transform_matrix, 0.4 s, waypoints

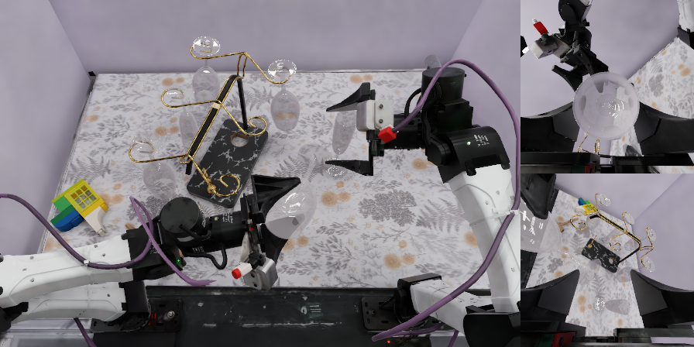R 235 -114 368, 18 96 -24, 87 -4 50, 91. L 113 -44 343, 16 -98 9, -41 -15 -90, 76. Camera -190 3 940, 52 2 -85, 0 -100 -2
right matrix: -0.466 0.867 0.178 0.235 0.293 -0.039 0.955 -0.114 0.835 0.497 -0.236 0.368; gripper: 0.091
left matrix: -0.897 -0.414 0.157 0.113 -0.105 -0.146 -0.984 -0.044 0.430 -0.899 0.088 0.343; gripper: 0.076

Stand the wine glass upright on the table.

right matrix: 0.033 0.987 0.157 0.276 0.124 -0.160 0.979 -0.085 0.992 -0.013 -0.128 0.409; gripper: 0.092
left matrix: -0.699 -0.639 0.321 0.156 -0.251 -0.202 -0.947 -0.085 0.670 -0.742 -0.019 0.313; gripper: 0.036
